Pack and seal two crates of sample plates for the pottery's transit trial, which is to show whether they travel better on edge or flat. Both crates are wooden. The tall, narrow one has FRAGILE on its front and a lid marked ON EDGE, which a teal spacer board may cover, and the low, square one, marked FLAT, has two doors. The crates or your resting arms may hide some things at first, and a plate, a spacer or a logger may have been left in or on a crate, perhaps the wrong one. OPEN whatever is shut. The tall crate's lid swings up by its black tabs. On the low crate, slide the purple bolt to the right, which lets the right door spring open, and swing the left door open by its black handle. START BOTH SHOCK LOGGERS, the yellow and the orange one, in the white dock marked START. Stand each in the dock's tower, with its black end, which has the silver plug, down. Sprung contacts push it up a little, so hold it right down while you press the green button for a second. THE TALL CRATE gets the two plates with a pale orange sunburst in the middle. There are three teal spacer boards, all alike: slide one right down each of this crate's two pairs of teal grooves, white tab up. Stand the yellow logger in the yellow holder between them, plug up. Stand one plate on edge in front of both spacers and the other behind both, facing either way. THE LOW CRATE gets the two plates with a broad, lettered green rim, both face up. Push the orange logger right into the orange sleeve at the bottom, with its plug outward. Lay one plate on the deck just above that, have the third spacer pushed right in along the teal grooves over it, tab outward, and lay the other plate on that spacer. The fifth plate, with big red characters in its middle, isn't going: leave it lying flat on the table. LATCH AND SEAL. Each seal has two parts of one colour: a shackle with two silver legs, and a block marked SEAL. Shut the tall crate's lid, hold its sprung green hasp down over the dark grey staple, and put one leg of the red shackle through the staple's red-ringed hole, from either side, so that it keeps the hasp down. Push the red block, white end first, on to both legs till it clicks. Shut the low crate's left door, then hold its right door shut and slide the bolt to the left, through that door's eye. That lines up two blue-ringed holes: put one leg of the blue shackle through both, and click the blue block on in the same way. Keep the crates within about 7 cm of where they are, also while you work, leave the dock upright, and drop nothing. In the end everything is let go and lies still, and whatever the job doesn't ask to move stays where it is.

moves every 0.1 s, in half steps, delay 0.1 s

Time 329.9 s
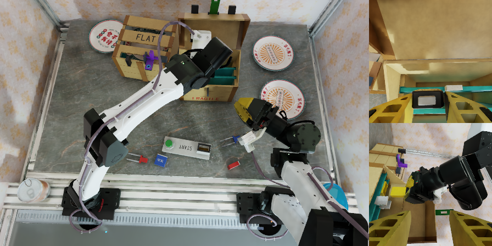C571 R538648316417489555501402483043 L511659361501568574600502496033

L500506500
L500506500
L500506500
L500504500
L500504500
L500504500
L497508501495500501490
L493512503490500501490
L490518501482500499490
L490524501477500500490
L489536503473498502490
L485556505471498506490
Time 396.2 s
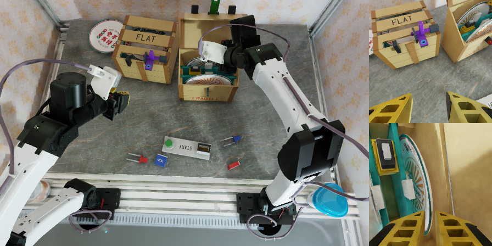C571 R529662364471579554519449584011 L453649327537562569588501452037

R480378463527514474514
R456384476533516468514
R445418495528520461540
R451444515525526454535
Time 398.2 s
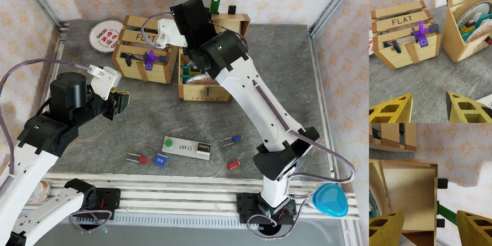C571 R507629367499557582504418557058 L453649327537562569588501452037

R500512519504508493500
R501510510503504495500
R501500503
hold
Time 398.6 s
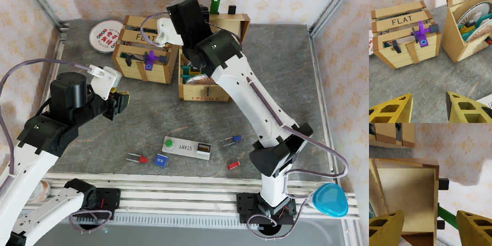C571 R507631369503555583503417555058 L453649327537562569588501452037

hold
R499504497
R499506497
R500504496
R499506497
R499504497
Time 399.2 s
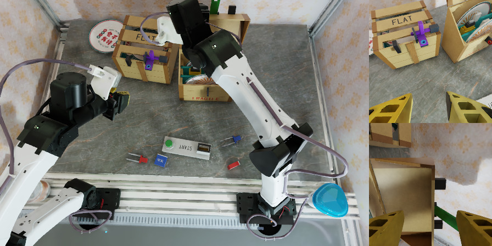C571 R508630370503554584503416554058 L453649327537562569588501452037

hold
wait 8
R504524512495500501500
R508550526490498501500
R505554526490498501500
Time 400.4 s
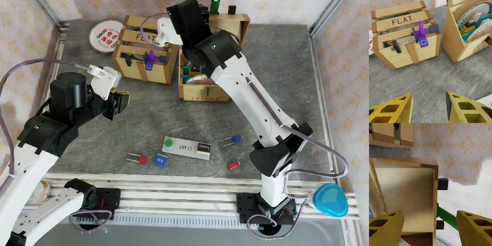C571 R508632370503555583503417555058 L453649327537562569588501452037

R506554536493498500500
R500550542
R496556546
R493564550
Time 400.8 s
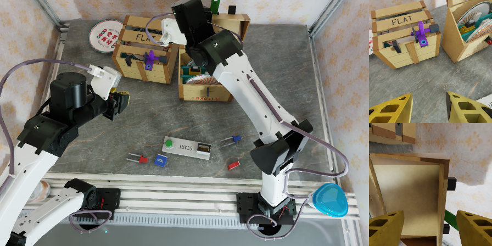C571 R510635373504557582503418557058 L453649327537562569588501452037

R496560549
R496548549
R496534537
R495520527
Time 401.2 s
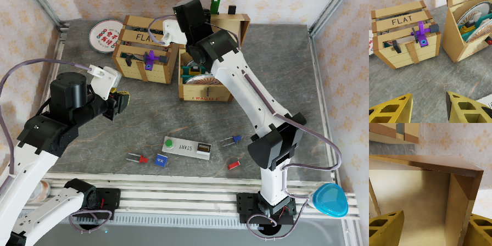C571 R510642378504558581502418558058 L453649327537562569588501452037

R491498511516500505500
R487480502531500507500
R489476487545502506500
R498470473550504502500
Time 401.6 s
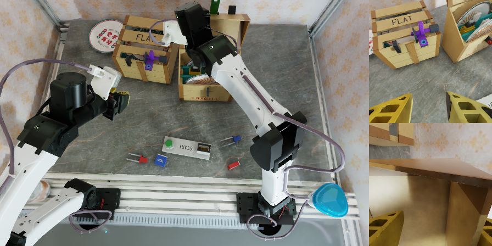C571 R510643379502551586504414551058 L453649327537562569588501452037

R502470462549506499500
R506470455548508498500
R505476445538508499500
R505480433531508500500
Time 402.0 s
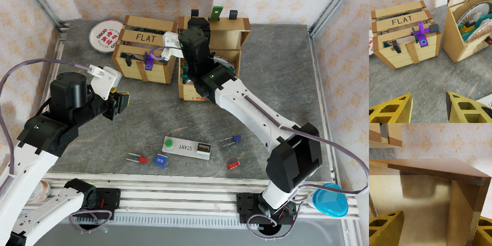C571 R509642372502531595504405531058 L453649327537562569588501452037

R506488429523508500500
R505494426522508502500
R504502428521508503500
R503504432522508506500
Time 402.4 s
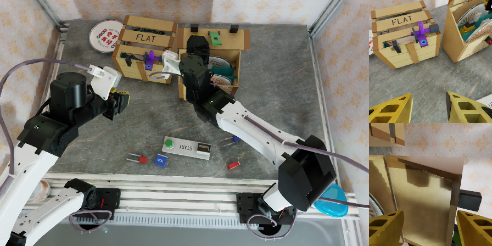C571 R509645360503522598502402522058 L453649327537562569588501452037

R502510438522508506500
R503512444523506509500
R501524459521506508500
R501532471519506507500
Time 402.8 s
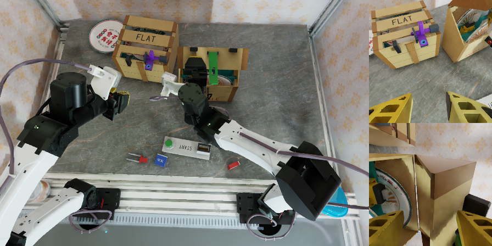C571 R508653349503517599500401517058 L453649327537562569588501452037

R497538482516506505500
R496554484514506504500
R495570481511506502500
R499576483508504502500
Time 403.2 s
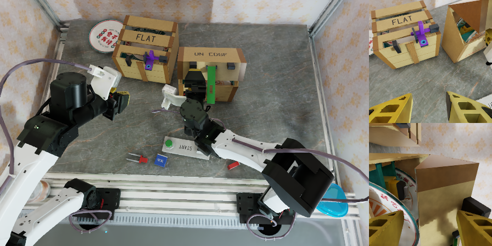C571 R508662344503512599499401512058 L453649327537562569588501452037

R500564488505504503500
R500542496507504504500
R502532501506506506500
R502530504506506506500
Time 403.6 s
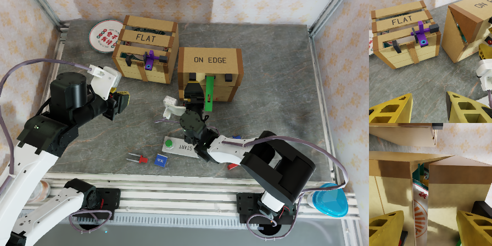C571 R507673342503512599497401512058 L453649327537562569588501452037

R502526504506506506500
R503528502504504505500
R503524499504504505500
R503522499502504504500
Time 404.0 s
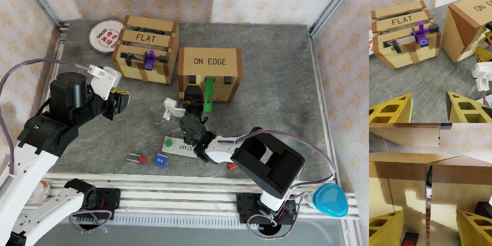C571 R507677342503511599498401511058 L453649327537562569588501452037

R502522501
R500520500
R496520502
R492522505502504504500
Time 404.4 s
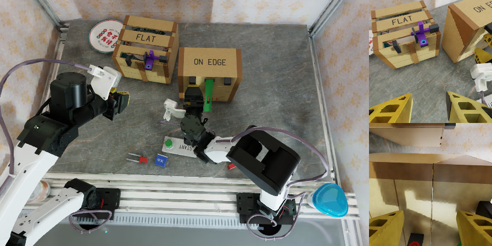C571 R507679342503510599499400510058 L453649327537562569588501452037

R490518505504504505500
R491512504504504505500
R492502505504504505500
R492496505504502505500
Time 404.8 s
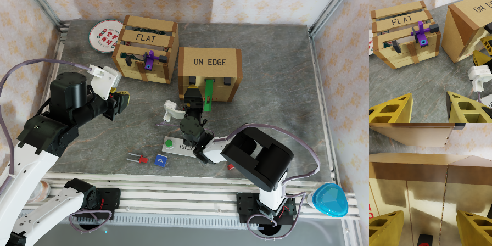C571 R507682342504510599499401510058 L453649327537562569588501452037

R492498505504504505500
R492500505504504505500
R492500505
R495498504
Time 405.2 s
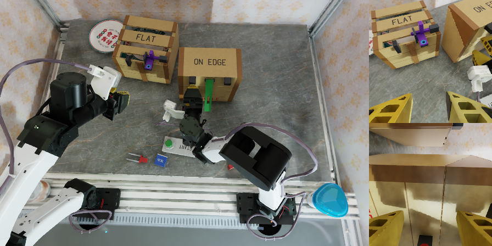C571 R507682343504509600500400509058 L453649327537562569588501452037

R498496503
hold
hold
hold
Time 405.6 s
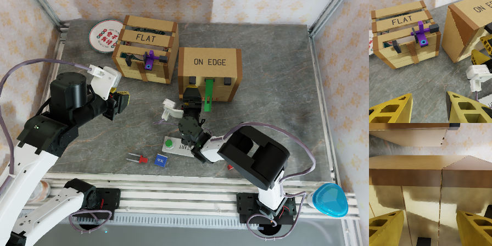C571 R506681343505508600501400508058 L453649327537562569588501452037

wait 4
R504496474495500501500
R508492451488504504500
R513498424482506503500
R524500409479510504500
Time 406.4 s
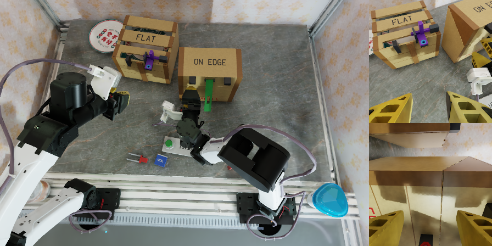C571 R505681340505510599503401510058 L453649327537562569588501452037

R535502423478520513500
R542510439478530522500
R552512452476538528500
R552504456479540532500
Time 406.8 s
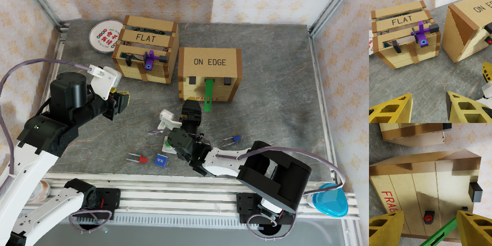C571 R505679329509519598515403517058 L453649327537562569588501452037

R555496456481540535500
R560496454483540536500
R563504454482538534500
R563508454480538533500
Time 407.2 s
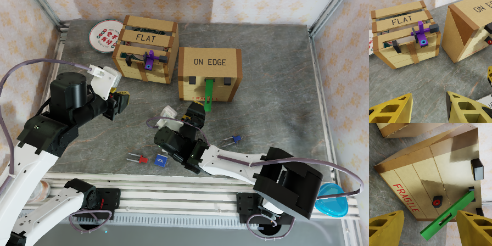C571 R507679325520531593540411521058 L453649327537562569588501452037

R565510458480538533500
R567510463479540534500
R564510464478538536500
R564508464478538536500
